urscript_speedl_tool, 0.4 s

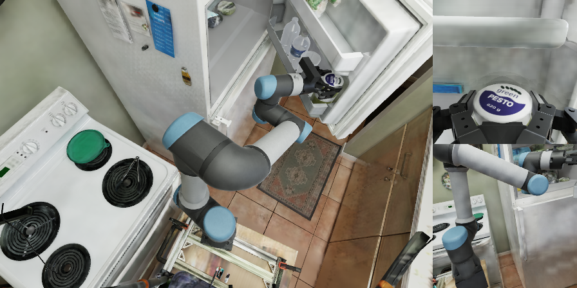R 427 634 581, 95 17 26, 26 -1 -97, 70. Camera 1074, 0 89 45, 100 0 0

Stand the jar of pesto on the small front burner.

speedl(in_tool([0.039, -0.002, -0.023, 0.00, 0.06, 0.01]), a=5)
rq_move(165)
